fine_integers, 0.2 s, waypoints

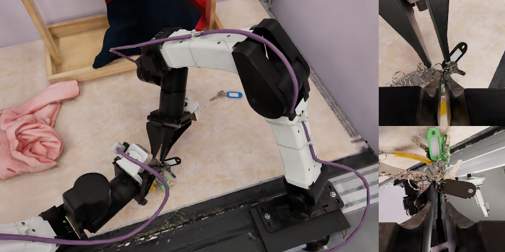R 188 -19 115, -58 30 -76, -64 -75 18, 18. L 165 0 93, 54 -81 -24, -83 -55 -1, 6. Camera -118 3 724, 50 -15 -85, -30 -95 -1
18803,-1860,11500,-26723,10864,10602,1832,16532,-14,9287,18505,-9984,14517,582

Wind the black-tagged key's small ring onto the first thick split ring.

20724,-2237,8945,-27295,10995,9349,1828,16537,-11,9287,18506,-9982,14518,0
